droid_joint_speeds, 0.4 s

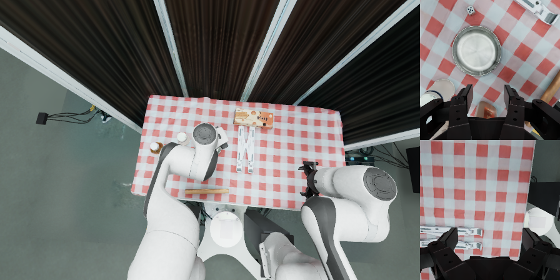R joints 1 -40 0 -153 0 113 44, 337 -238 307, 1 0 -100, -100 -4 -1, 85. L joints 1 -8 -14 -143 -2 135 4, 449 154 195, 1 0 -100, -86 -51 -1, 42. Camera 317 132 1025, 22 1 -98, 7 -100 1

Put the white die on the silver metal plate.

[0.00, 0.00, 0.00, 0.00, 0.00, 0.00, 0.00, 0.00, -0.02, 0.47, -0.09, 0.28, 0.17, 0.16, -0.65, 0.51]
